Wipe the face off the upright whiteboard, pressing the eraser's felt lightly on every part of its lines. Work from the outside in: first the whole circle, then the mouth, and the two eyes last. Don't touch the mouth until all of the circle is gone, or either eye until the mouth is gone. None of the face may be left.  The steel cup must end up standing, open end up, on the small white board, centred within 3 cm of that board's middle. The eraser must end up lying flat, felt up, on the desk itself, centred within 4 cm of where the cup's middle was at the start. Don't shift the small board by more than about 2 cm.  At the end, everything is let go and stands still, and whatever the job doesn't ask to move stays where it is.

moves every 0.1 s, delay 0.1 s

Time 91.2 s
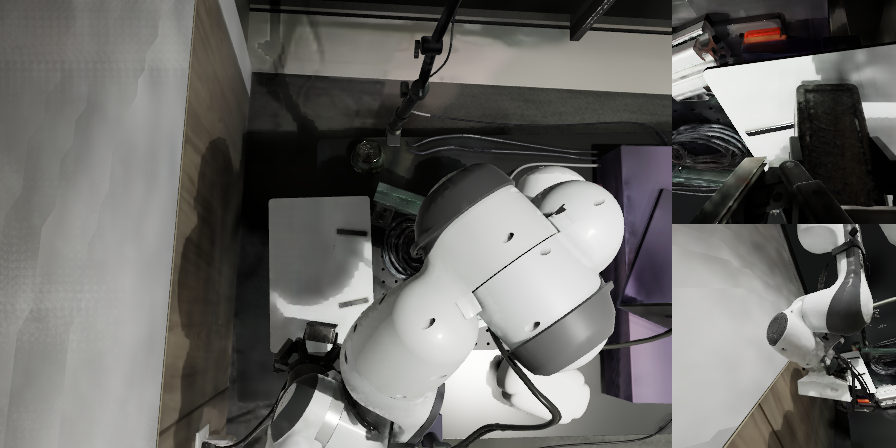C583 R493802240511581557401504514050e543660261

R499500500500500500526
R499500500500500500519
R499500499500500500510
hold
hold
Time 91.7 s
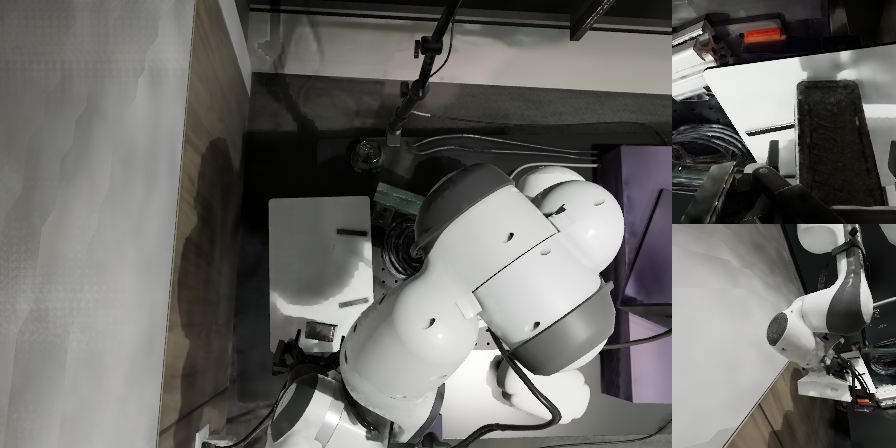C583 R493802240511581557401504514076e543660261

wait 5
R499494498500500500513
R499487496500500500513
R499474494500500500511
R499461493
R499447494
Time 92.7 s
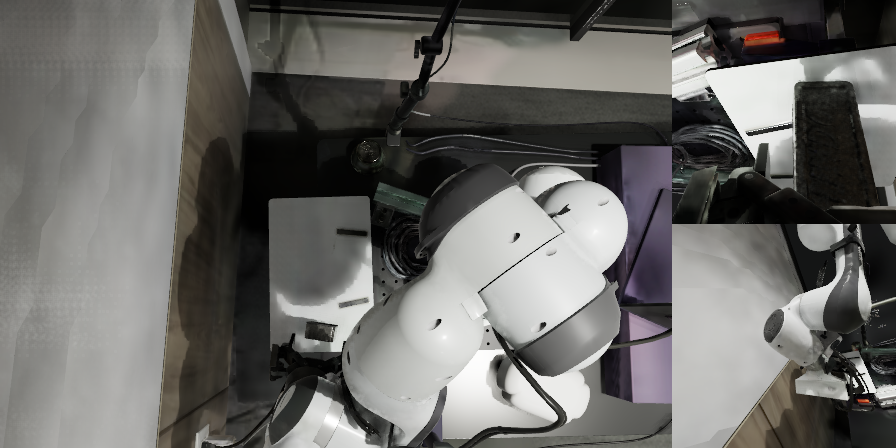C583 R493799238511582556401504514089e546660261

R499437496501499500500
R496438507498494500500
R494443517494489501500
R492457536489482501500
R491471551484476501500
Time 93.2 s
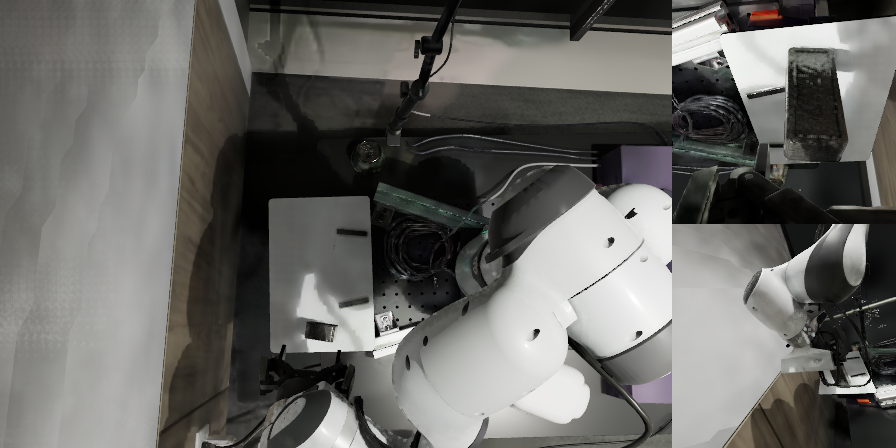C583 R489780235508585551400506507089e563655260

R491484564480472501500e588499509
R492491571478470500500e575502516
R496496571477468498500
R499500565477467495500
R503505561477467492500
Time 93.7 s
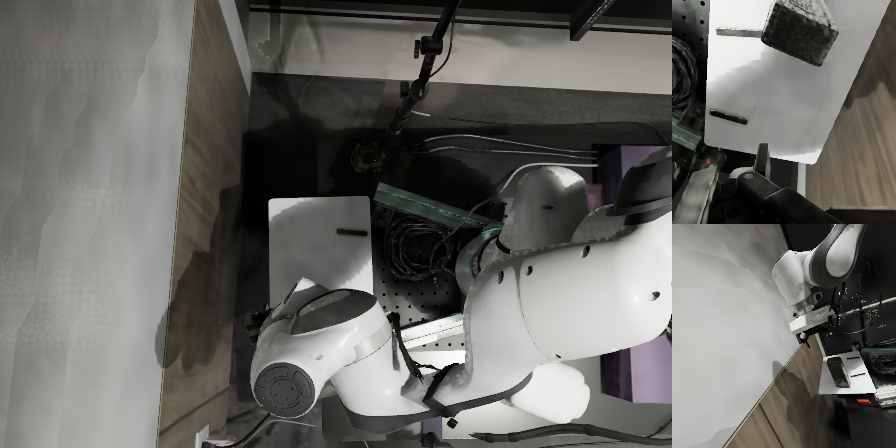C583 R482773257496596527405505470089e587654264

R504509558477467490500
R507514557477467487500
R509518557478467485500
R513522558480468481500
R515525560481468477500
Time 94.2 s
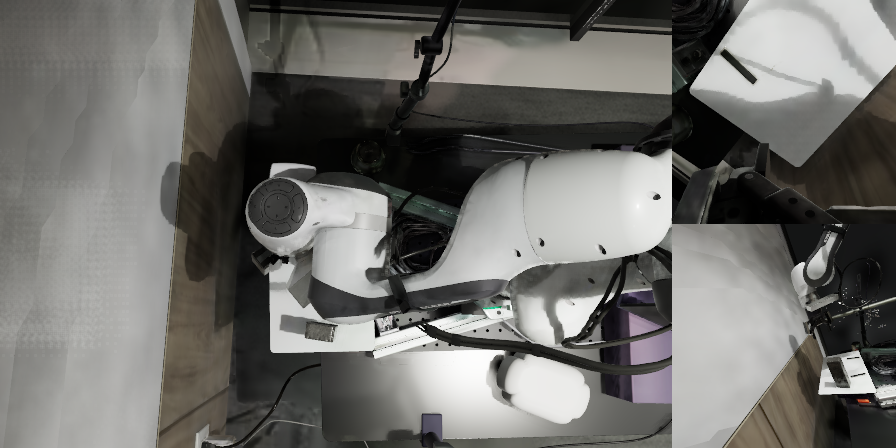C583 R484775282502600497427500432089e587654273

R518529563483469474500
R521534567485469471500
R526539572487471469500
R531543575488472467500
R535547577491475467500
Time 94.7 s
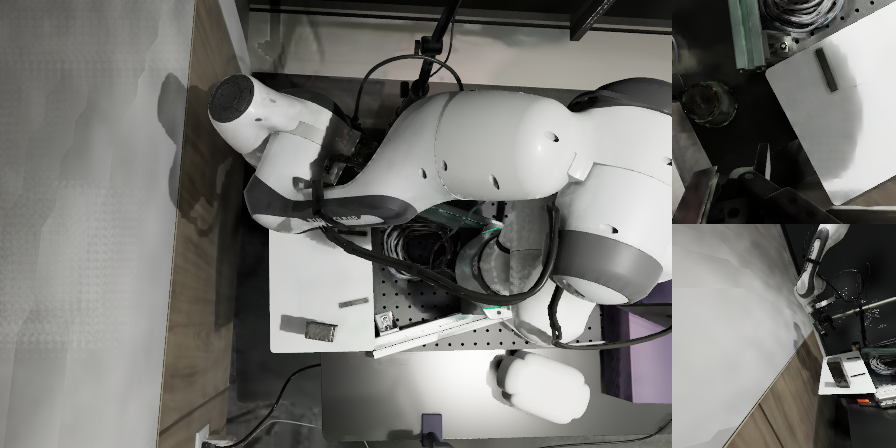C583 R492783304532593483459498409089e565655280

R538549578494477467500
R535551566496482471500
R531552553498486475500
R524550536500490482500
R519547524501494486500
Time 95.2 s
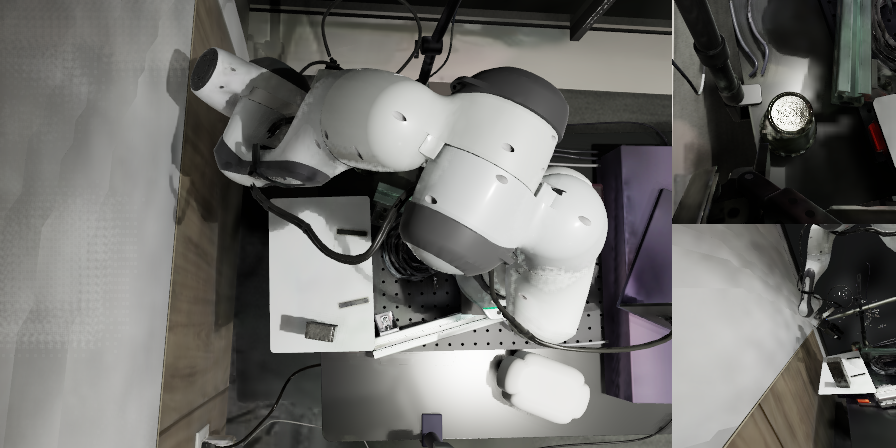C583 R504801326561578486481497402089e536665286

R512536516502496491500
R508527513503497494500
R506516510503498496500
R505508509503498497500
R505504508502499497500
